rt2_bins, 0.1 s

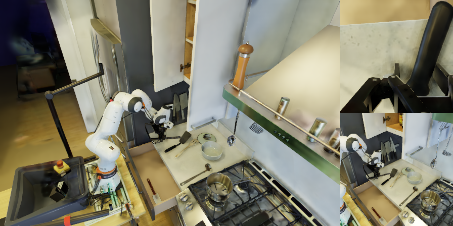R 506 253 11, -17 1 -98, 8 100 0, 53. Camera -19 -980 1290, 36 72 -59, 89 -45 0

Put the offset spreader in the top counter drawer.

0 125 130 128 128 128 117 105
